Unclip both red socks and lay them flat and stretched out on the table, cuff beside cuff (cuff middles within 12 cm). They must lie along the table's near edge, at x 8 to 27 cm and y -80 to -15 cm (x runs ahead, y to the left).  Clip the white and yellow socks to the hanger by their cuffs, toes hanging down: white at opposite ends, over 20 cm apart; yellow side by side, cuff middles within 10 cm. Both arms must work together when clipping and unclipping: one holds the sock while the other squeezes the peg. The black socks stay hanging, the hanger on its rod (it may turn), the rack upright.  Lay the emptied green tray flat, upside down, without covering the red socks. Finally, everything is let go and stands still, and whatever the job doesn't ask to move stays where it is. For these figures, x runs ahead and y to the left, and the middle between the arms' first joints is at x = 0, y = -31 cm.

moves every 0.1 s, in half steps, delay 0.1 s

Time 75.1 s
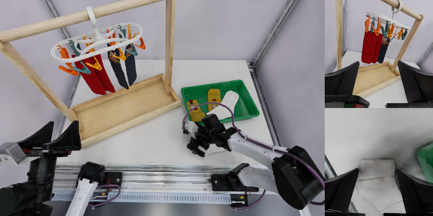C559 R536714328447582520534499594086 L422613311502467594595470487087

R503506497
R506506498
R506504498
R504504499
R503504497500500497495
R503504497500500497495
R504504499500500497490
R506502500500500497490
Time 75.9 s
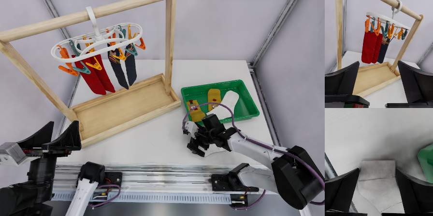C559 R536714328446582519533500594082 L422613311502467594595470487087

R506502500500502497490
R506502500500500497495
R506502500500500497495
R506502500500500497495
R504502499500500497505
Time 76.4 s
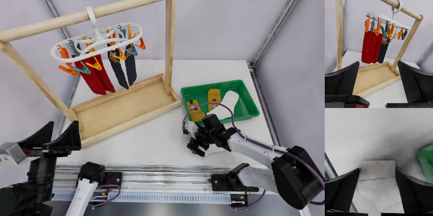C559 R536714328446582519533500594081 L422613311502467594595470487087

R504502499
R504502499
R506502500
R504502499
R504502499
R504502499
R509482498501500502500
R516462497502500506500
R518444493504498510500
R512426492503498519500
R501416492503494524500
R492410491501492528500
